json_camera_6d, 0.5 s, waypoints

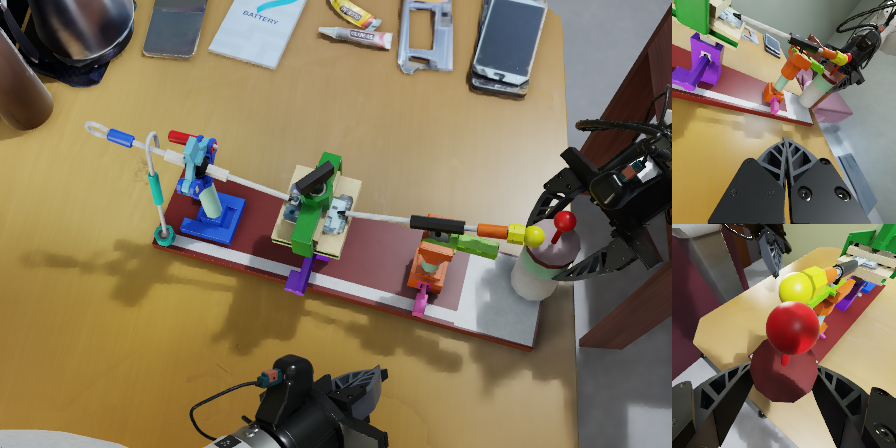R 236 31 792, -62 60 50, -48 -80 36, 53. L 42 159 745, 63 -31 71, 76 10 -64, 0. Camera 834, 0 -41 -91
{"right": {"position": [0.236, 0.031, 0.792], "rotation": [-0.617, 0.018, -0.787, -0.479, -0.802, 0.356], "gripper": 0.053}, "left": {"position": [0.042, 0.159, 0.745], "rotation": [-0.125, -0.944, -0.306, 0.764, 0.105, -0.637], "gripper": 0.000}}

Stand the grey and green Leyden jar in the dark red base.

{"right": {"position": [0.235, 0.032, 0.794], "rotation": [-0.591, 0.049, -0.805, -0.476, -0.827, 0.299], "gripper": 0.012}, "left": {"position": [0.043, 0.159, 0.745], "rotation": [-0.131, -0.940, -0.314, 0.765, 0.106, -0.635], "gripper": 0.000}}
